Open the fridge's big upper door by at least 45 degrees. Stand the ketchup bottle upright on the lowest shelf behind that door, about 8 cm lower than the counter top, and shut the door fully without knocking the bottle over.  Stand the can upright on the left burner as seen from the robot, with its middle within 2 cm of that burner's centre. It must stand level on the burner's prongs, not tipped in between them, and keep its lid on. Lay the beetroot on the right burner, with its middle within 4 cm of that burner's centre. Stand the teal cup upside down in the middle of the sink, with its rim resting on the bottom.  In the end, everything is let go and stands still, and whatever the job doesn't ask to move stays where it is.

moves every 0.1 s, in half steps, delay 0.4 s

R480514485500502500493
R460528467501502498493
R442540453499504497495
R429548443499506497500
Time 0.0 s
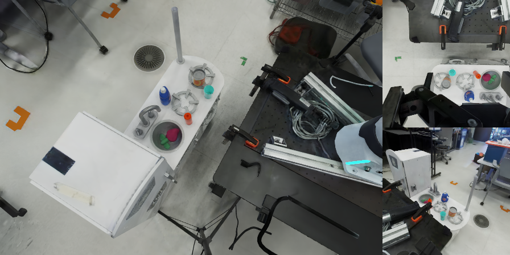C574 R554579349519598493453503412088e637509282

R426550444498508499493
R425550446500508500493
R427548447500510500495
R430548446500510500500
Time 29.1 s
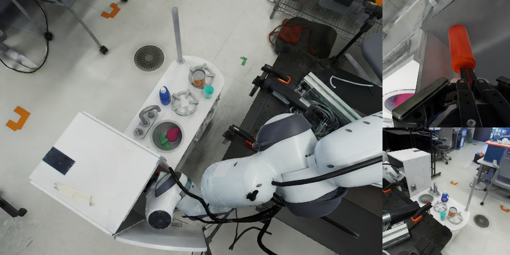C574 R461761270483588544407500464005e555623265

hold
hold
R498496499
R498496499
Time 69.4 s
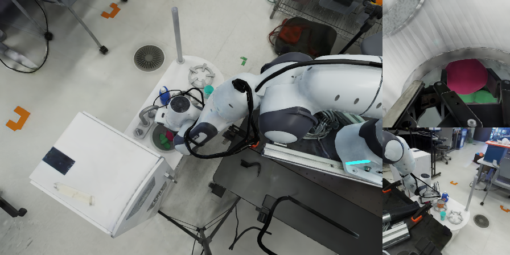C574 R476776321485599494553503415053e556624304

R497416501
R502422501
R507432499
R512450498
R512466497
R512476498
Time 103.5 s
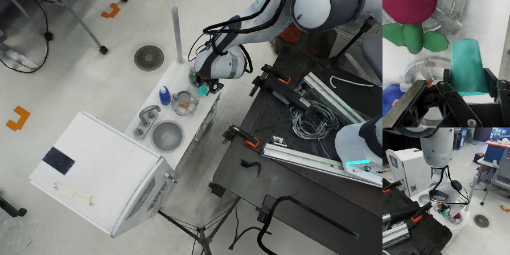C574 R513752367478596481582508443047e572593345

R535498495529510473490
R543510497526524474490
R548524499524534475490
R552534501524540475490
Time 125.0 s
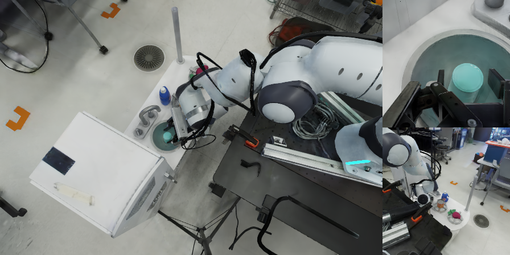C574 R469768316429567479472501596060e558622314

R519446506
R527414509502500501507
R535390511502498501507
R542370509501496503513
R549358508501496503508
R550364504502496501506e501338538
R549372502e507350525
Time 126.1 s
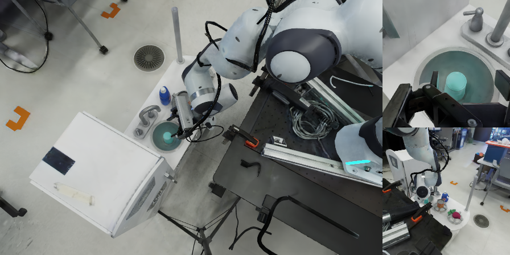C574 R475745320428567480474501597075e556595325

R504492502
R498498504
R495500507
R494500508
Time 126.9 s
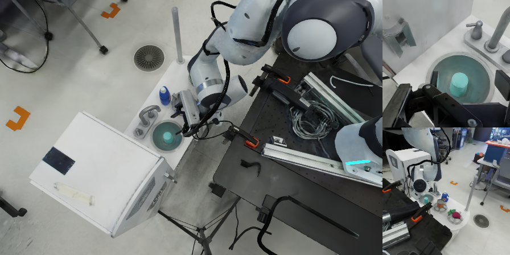C574 R480733319429567479472501596075e557581327

hold
hold
hold
hold
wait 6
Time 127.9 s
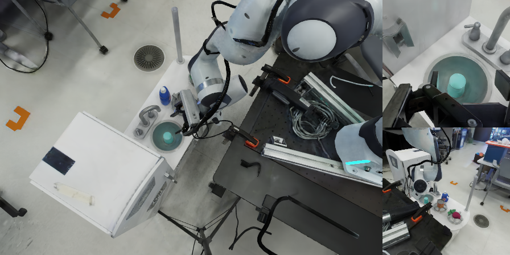C574 R480733319428567479472500596075e557581327

hold
hold
hold
hold
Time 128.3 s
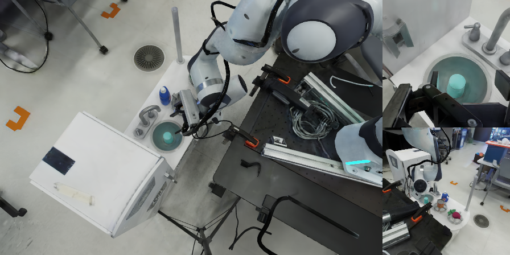C574 R479733319428567479472500596075e557581327

hold
hold
hold
hold
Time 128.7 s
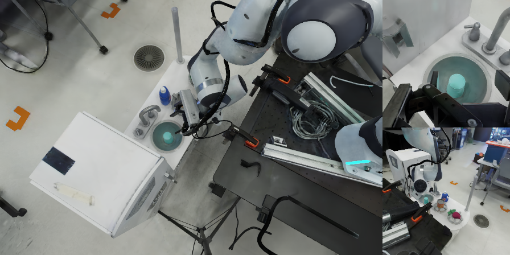C574 R480733320428567479472500596075e557581327

hold
hold
hold
hold
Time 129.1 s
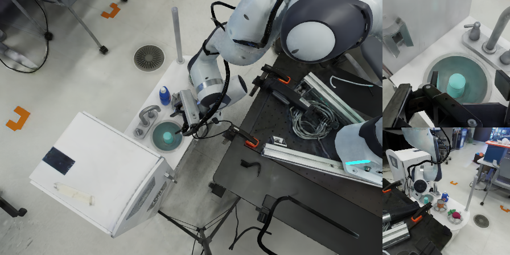C574 R480733319428567479472500596075e557581327

done
